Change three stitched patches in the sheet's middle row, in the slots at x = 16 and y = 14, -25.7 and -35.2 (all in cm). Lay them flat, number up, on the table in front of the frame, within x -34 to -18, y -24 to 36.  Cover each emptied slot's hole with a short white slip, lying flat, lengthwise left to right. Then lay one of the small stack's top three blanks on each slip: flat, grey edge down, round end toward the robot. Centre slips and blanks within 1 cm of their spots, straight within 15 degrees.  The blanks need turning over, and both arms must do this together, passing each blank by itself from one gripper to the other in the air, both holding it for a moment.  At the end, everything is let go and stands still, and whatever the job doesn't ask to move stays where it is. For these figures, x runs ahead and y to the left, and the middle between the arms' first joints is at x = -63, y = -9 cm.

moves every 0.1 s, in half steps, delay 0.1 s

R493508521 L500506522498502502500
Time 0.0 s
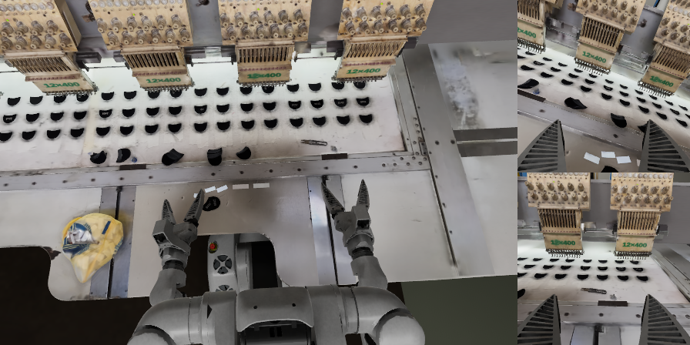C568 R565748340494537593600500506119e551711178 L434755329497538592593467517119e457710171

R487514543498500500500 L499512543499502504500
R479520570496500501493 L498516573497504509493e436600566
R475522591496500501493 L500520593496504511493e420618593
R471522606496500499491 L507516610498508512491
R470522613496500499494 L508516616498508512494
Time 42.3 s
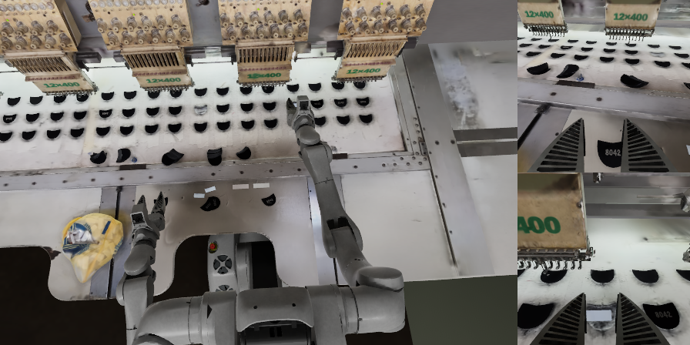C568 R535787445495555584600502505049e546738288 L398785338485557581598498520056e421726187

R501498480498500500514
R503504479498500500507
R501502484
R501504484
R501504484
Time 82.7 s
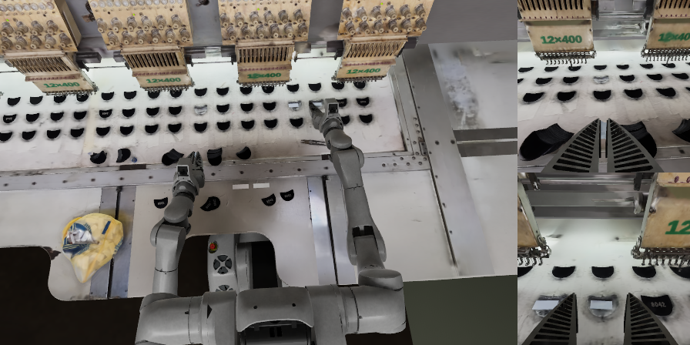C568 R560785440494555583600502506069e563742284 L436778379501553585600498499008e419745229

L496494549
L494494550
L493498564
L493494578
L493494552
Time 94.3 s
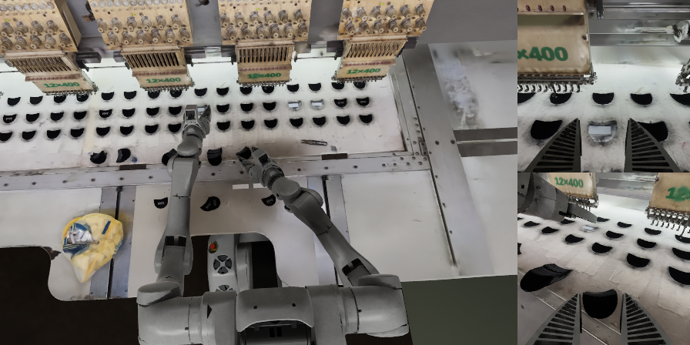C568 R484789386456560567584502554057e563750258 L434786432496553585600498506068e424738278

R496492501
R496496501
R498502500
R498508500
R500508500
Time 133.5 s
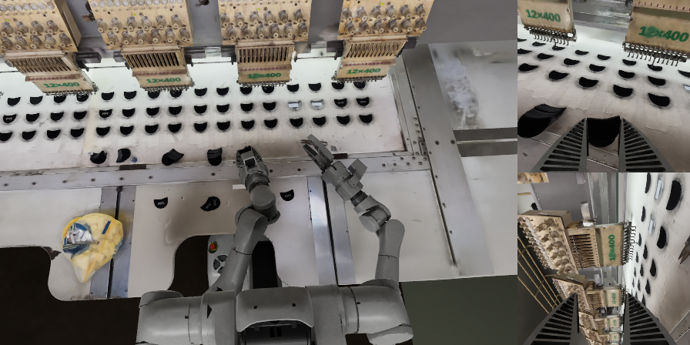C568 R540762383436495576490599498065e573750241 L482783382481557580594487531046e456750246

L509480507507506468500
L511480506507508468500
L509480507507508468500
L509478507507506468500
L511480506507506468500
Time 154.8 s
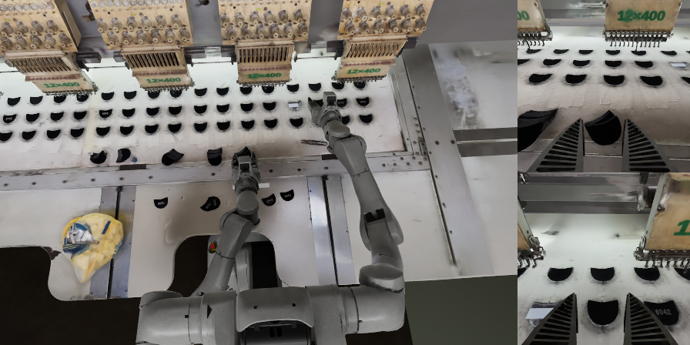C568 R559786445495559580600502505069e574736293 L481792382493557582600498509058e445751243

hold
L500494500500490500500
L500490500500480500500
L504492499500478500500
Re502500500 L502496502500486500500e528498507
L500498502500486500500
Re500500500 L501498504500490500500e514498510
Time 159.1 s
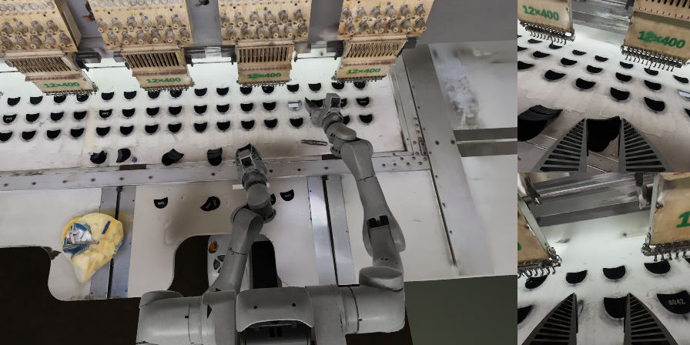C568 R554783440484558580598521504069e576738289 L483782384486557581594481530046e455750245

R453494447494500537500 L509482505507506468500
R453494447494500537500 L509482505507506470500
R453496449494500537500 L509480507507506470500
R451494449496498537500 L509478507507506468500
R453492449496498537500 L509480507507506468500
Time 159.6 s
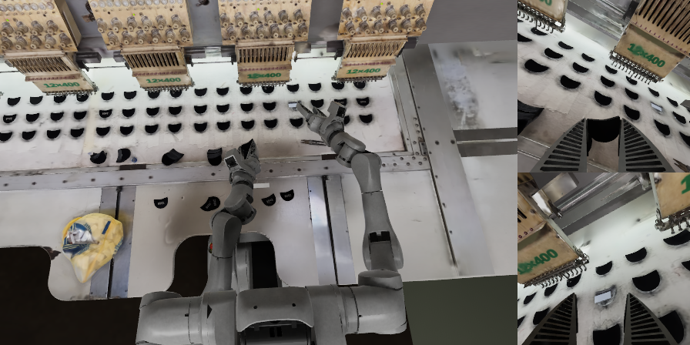C568 R543779429466552578585553502069e575743280 L485777386506552585586453522046e451751238

R455490449494500537500 L511480506507506468500e467500485
R453490449494500537500 L511480506507506468500e464500490
R453492449495500539500 L501480508507506472500
R453490451496500539500 L507484507507506470500
R455488451496500537500 L511484506507506468500
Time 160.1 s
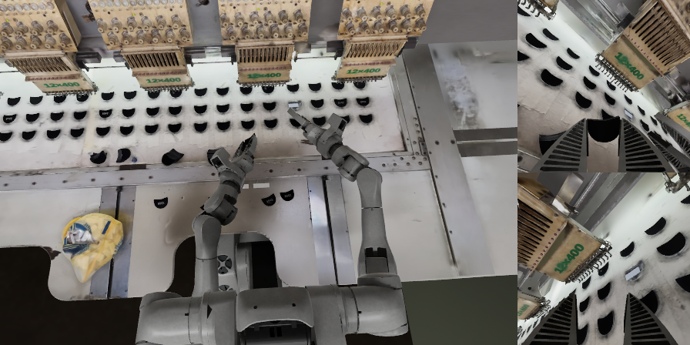C568 R533775419451541577565576500069e571747271 L487772388523543587572432514046e446751235

R457486452496500537500 L509486507505506469500
R457486452496500539500 L510484509505506469500e475500498
R458486454495502539500 L512482508507508468500e474500502
R460486454495502539500 L502480512507506470500
R460484454496502539500 L506480511507506470500
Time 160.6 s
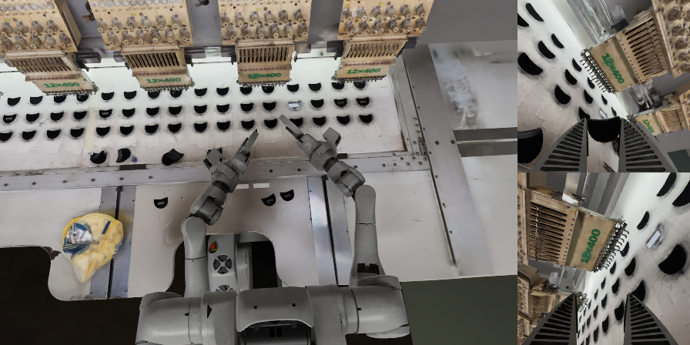C568 R520770407439523576532595497069e564750259 L489767390541527587547412505046e441751233

R462486454496502537500 L512480510507506470500
R460484456496500537500 L512482508507506468500
R463484460496502537500 L512482508507508470500
R466490465495502531500 L510484509506506475500e483500517
R471494472496500525500 L507488507503504481500
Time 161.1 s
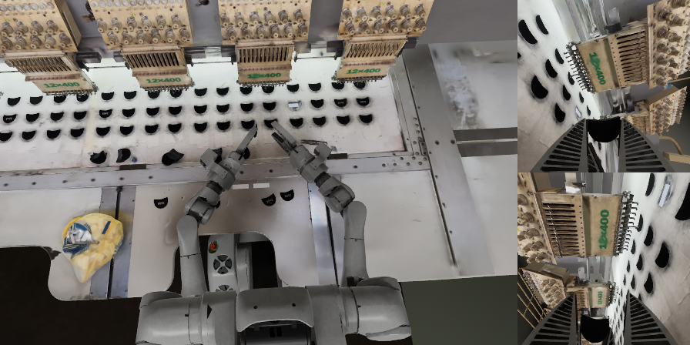C568 R509765397435504576500600495069e556751250 L492761392550508586522402497046e440751235

R471494483497500519500 L501496506501502492500
R472496491498500512500 L499496504
R477496494498500511500 L500496502
R483498497500500510500 L502498502
R483498497499500508500
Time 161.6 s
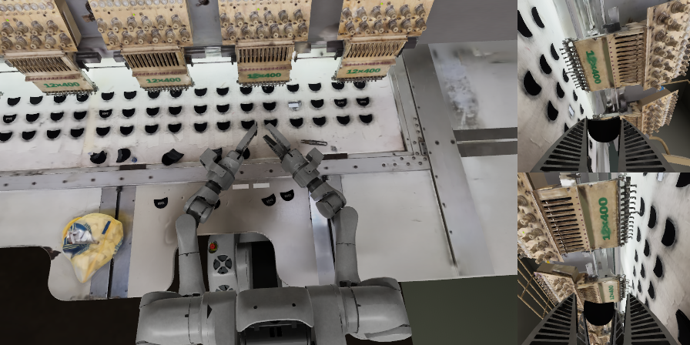C568 R503764394435497576487599493069e551750247 L492760392551505586516401496046e438751236

R486498498
R488496498499500504500
R488498498499500506500
R488498498499500506500
R489498498
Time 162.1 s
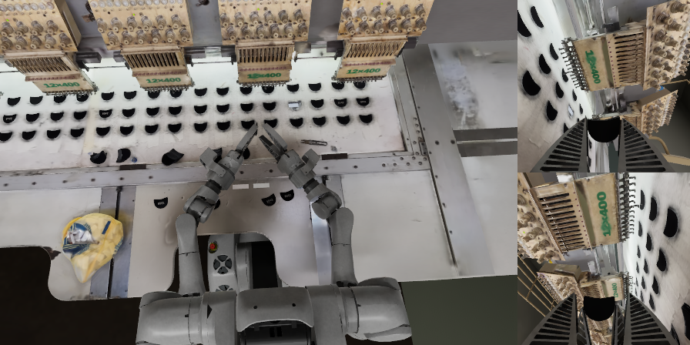C568 R500763393436495576483598492069e549750247 L492760393552504585516401496046e438751237

R496496499
hold
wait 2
R491496508
R484496515498500502500
R488496514
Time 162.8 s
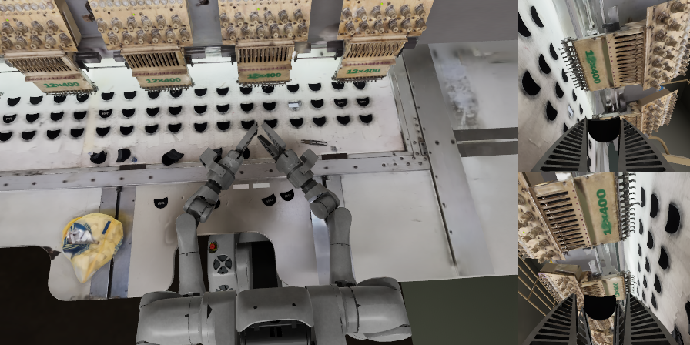C568 R498763394436494576481598492069e548750248 L492760393552504585516401496046e438751237

R490496514
R488498514
R488498512
R491500510
R493502507
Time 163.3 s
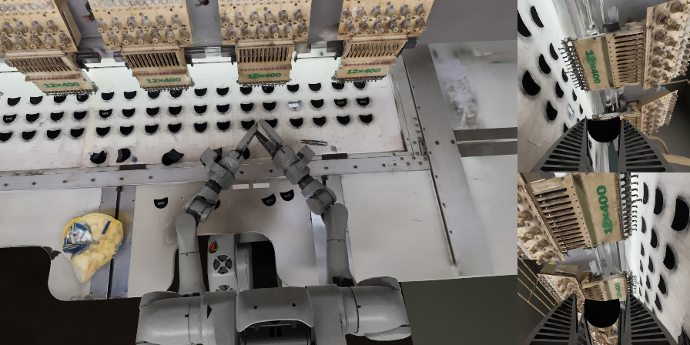C568 R496762397436493576480598492069e546750251 L492760393552504585516401496046e438751237

R493502507
R491502508
R490502510
R493502507
R496502503
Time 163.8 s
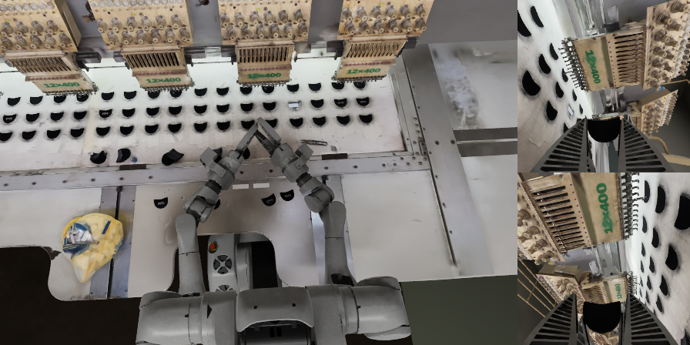C568 R494761399436494576480598492069e545749252 L492760393552504585516401496046e438751237

R498504500
R498504500500500500495
R498504500500500500495
R498502500500500500494
R498500500500500500494
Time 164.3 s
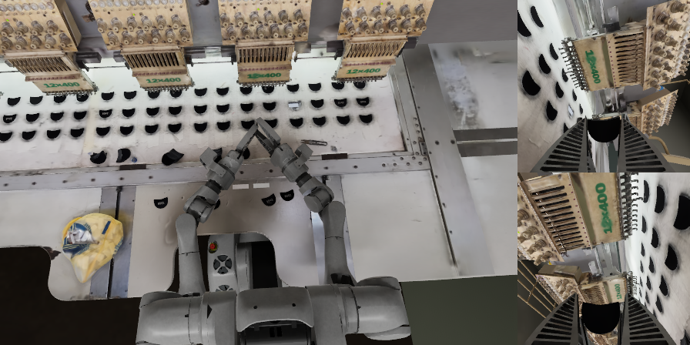C568 R494762399436494576480598491063e545749252 L492760393552504585516401496046e438751237

R498500500500500500494
R500498500500500500494
R500498500500500500494
R500498500500500500495
R500498500500500500495
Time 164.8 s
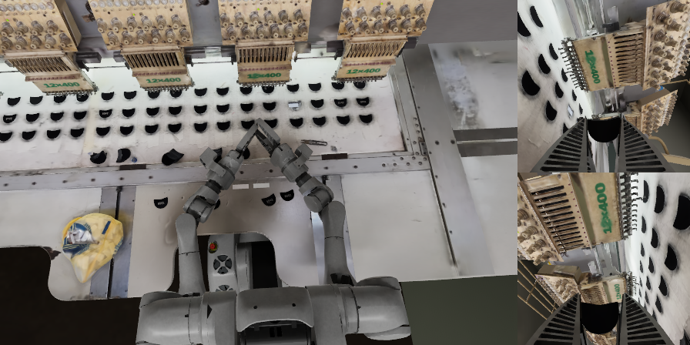C568 R494762399436494576480598491057e545749252 L492760393552504585516401495046e438751237

R500498500500500500507
hold
hold
hold
R500498500500500500516
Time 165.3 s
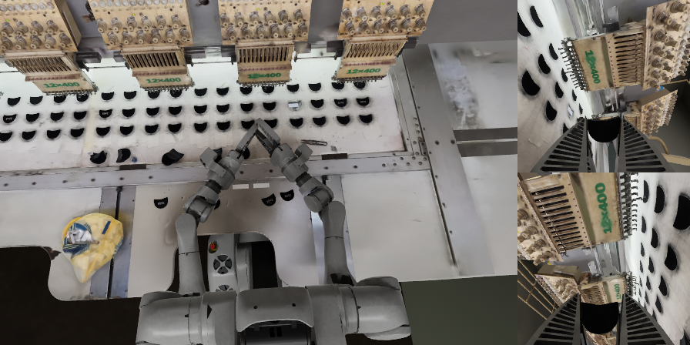C568 R494762399436494576480598491057e545749252 L492760393552504585516401495046e438751237

R500498500500500500516
R500500500500500500510
hold
hold
hold
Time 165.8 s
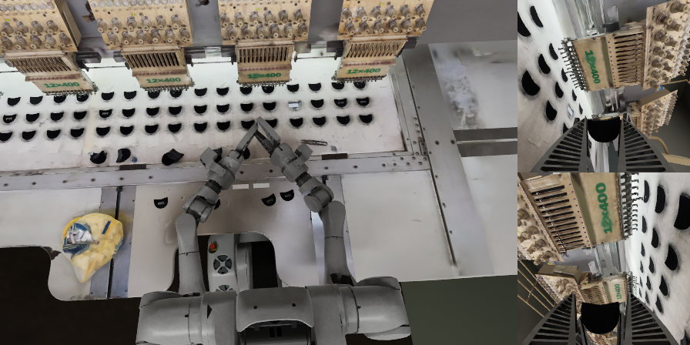C568 R494762399436494576480598492071e545749252 L492760393552504585516401495046e438751237

hold
R498500502
R499500506
R501500504
hold
R500502500500500500495
R500502500500500500495
R500500500500500500494
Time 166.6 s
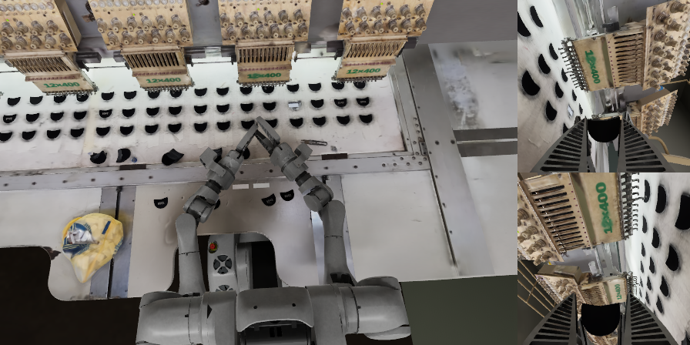C568 R494762400436494576480598491068e545749253 L492760393552504585516401495046e438751237

R500500502500500500494
R500500500500500500494
R500500500500500500494
R502500500500500500494
R500500500500500500494
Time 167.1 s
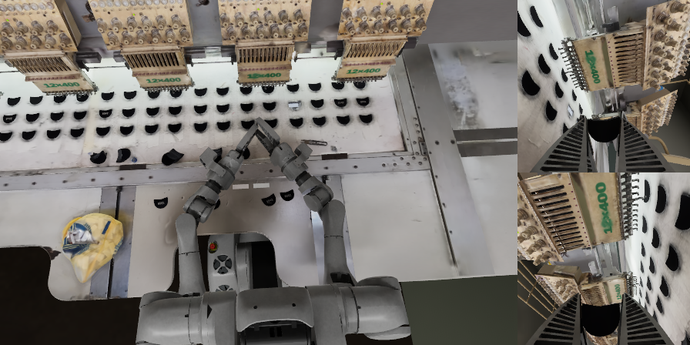C568 R494762400436494576480598491055e545749253 L492760393552504585516401496046e438751237

R500500500500500500494
R500500500500500500495
R500500500500500500495
R500500500500500500507
hold
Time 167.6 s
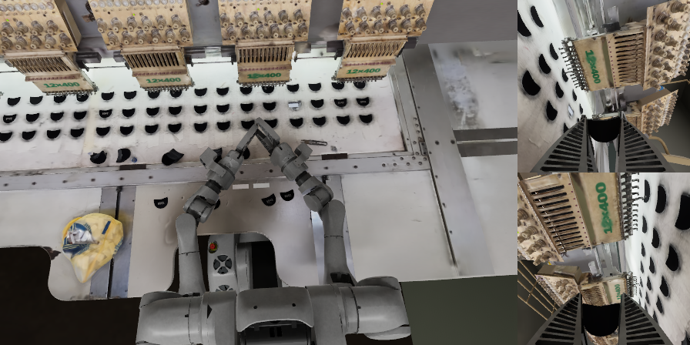C568 R494762400436494576480598491053e545749253 L492760393552504585516401496046e438751237

hold
hold
L500500500500500500517
L500500500500500500517
L500500500500500500510
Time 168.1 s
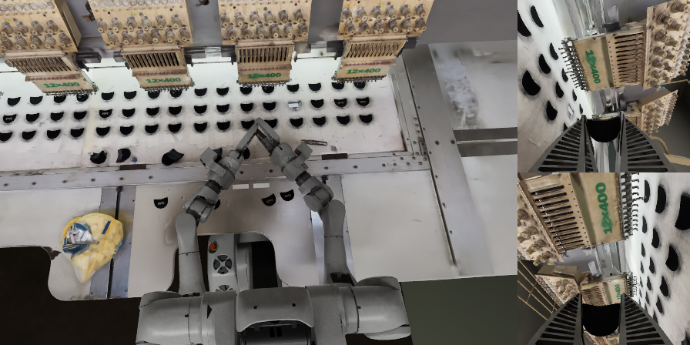C568 R494762400436494576480598491053e545749253 L492760393552504585516401496057e438751236

hold
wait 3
R519506507501500494500 L483498485500500502500
R539512514500500488500 L468498469501500504500
R547518527502500473500 L453500459501498518500
R541518536504498465500 L444504457501496532500
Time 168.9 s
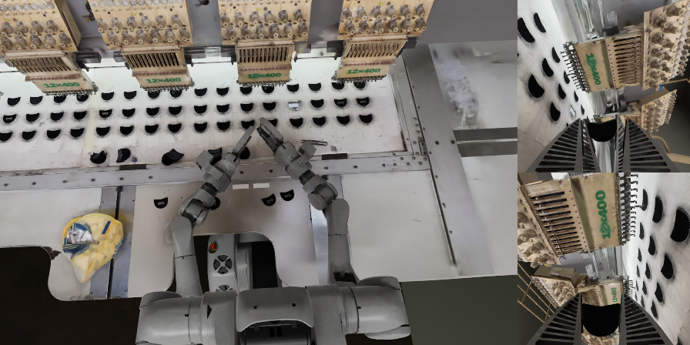C568 R498764402435498576487599491053e548750255 L488760389551506586519402495061e436750233

R538516542505500461500 L445508461500494538500
R536514543504500461500 L452510466500494538500
R531512541504500461500 L455506471500496538500
R529512542505500461500 L453506473500494538500
R530512544505500461500 L457506475500494538500
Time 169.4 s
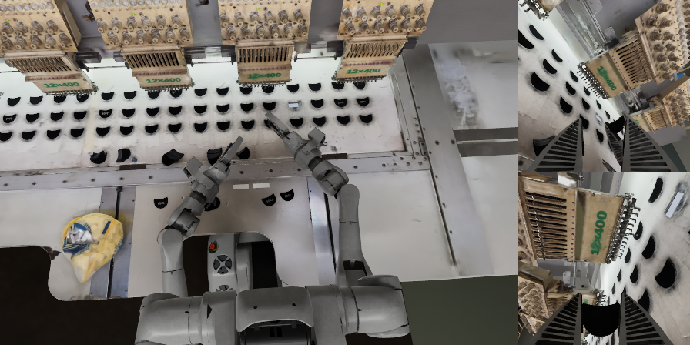C568 R507769411437518576521598494053e555749263 L475761381543521588551414496061e429747223

R530512544504500461500 L459506474500496536500
R532510543506500463500 L458504477502496538500
R532510543506498463500 L459506476502494538500
R532514543504500461500 L459504476502494538500
R531514541504500461500 L458502477502494538500
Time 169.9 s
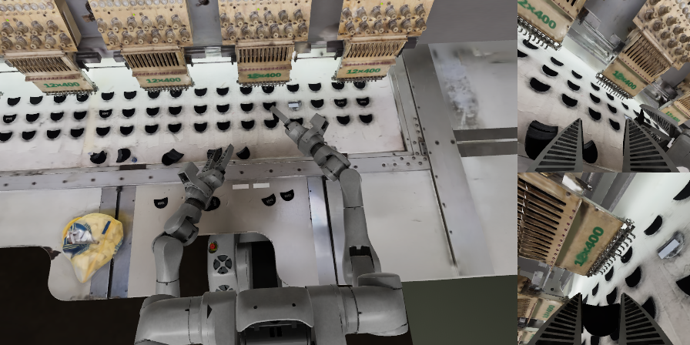C568 R514773421446535576553585498053e560747272 L464764375529533590578437498061e423744217

R529514542504498461500 L458502477500496538500
R531516541504500461500 L460502478500496536500
R531512541504500461500 L461504476500496538500e481486483
R532512543504500461500 L461506476502496538500
R534512545505500461500 L463506476502496536500
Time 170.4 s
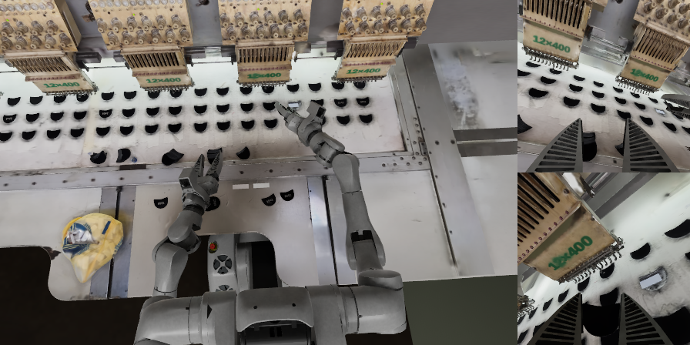C568 R521777431461550577579562500053e563743282 L452765369512540591595468502061e417740213

R534512543505500461500 L459502476502494536500
R536510543504500463500 L462500478502494534500
R536508545504500463500 L466500481501496532500
R536512545504500461500 L482498489501498518500
R534514543504500461500e480476536 L495496497
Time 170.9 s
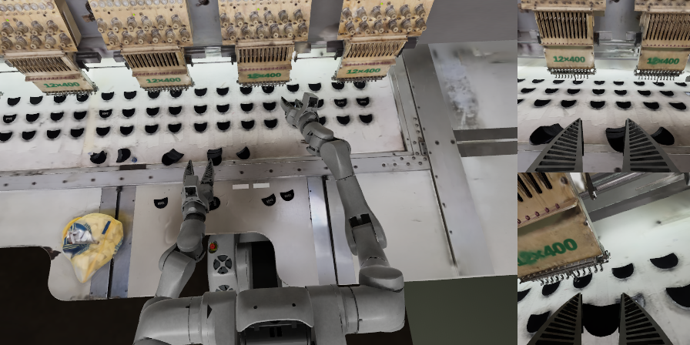C568 R528781440479558579595531503053e563738291 L443766364496540591600497505061e412736211

R532520543506500463500e475478533
R517532540505498467500
R513536530503500479500
R508532521503502491500
R502528510
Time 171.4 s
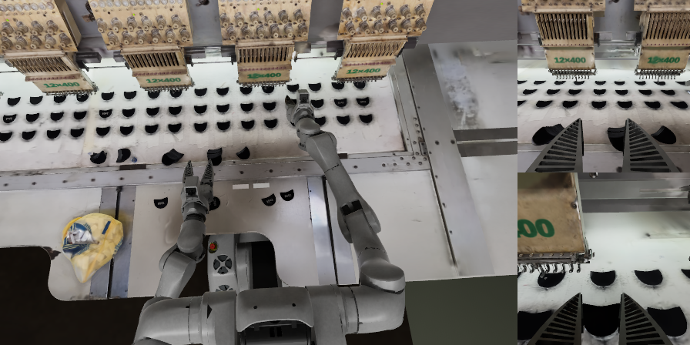C568 R535790449495560580600503504053e558734298 L443766364496540591600498506061e411736211

R499520506
R499508504
R496500503
R496496503500498500514
R498496502
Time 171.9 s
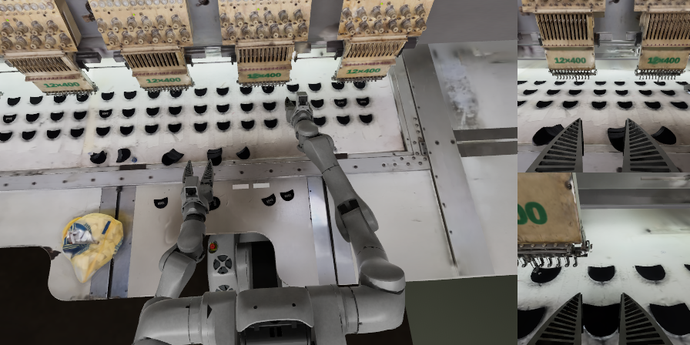C568 R535793450495559580600503504055e557733299 L443766364496540592600498506061e411736211

R500500500500500498496
R502502498500500498494
hold
hold
hold
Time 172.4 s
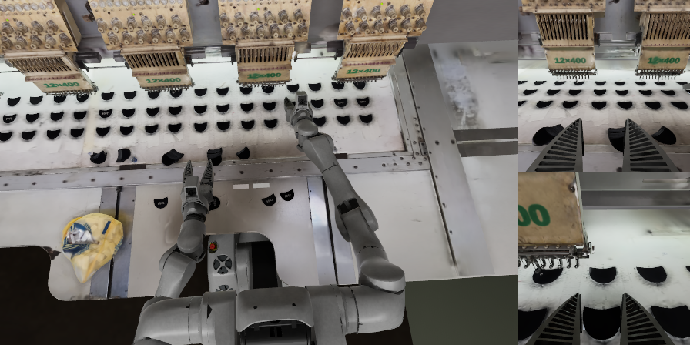C568 R535793450495559580600503504057e557733299 L443766364496540592600498506061e411736211

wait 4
R500494500
R500486500
R501478492
R503474483
R504476465498500502509
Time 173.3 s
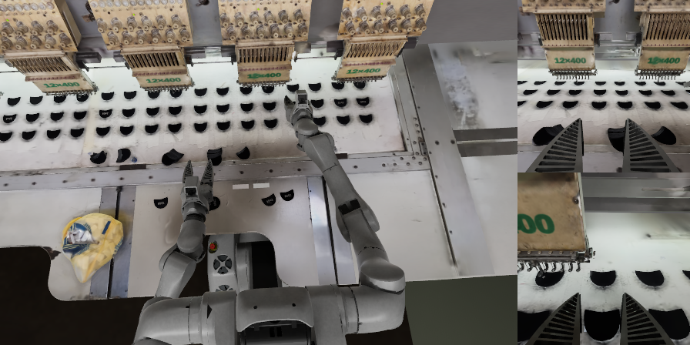C568 R535789449496559581600502504057e558734298 L443766364496540592600498506061e411736211

R503478457498500502508
R502486465
R501490471500500500505
R502490475500502502505
R502492477
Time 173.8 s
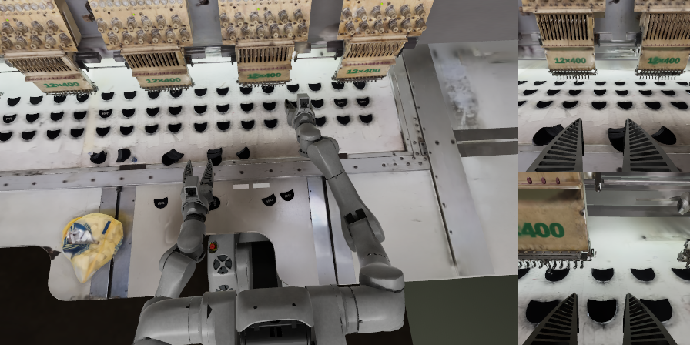C568 R535784441496559581600502504067e562738292 L443766364495540592600498506061e411736211

R501494480
R501494484
R502496488
R502496489
R500496490
